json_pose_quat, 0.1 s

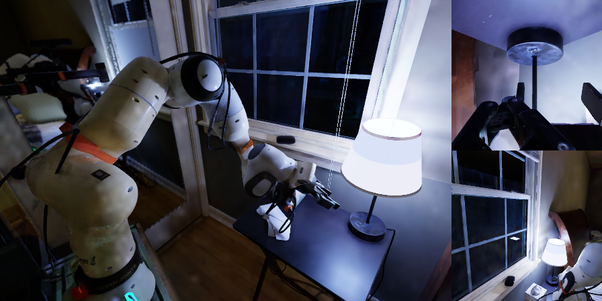R 677 -143 137, 62 -49 -62, 61 80 -2, 66. Camera 38 -446 686, 49 74 -46, 81 -58 -7
{"arm": {"position": [0.677, -0.143, 0.137], "rotation": [0.413, 0.283, 0.853, -0.148], "gripper": 0.066}}

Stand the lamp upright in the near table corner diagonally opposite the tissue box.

{"arm": {"position": [0.715, -0.168, 0.123], "rotation": [0.467, 0.299, 0.814, -0.175]}}
